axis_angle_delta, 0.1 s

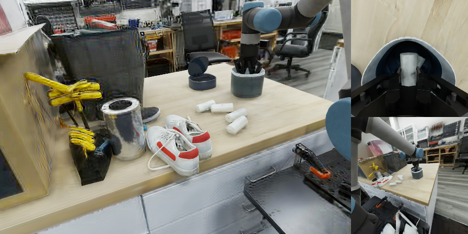R 623 -80 62, 0 0 -100, -95 -31 1, 28. Camera -99 564 390, 82 -33 -47, -41 -91 -7

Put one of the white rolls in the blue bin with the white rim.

position: 0.1 0.0 0.2; rotation: -0.58 -0.81 0.02 0.2; gripper: 0.5
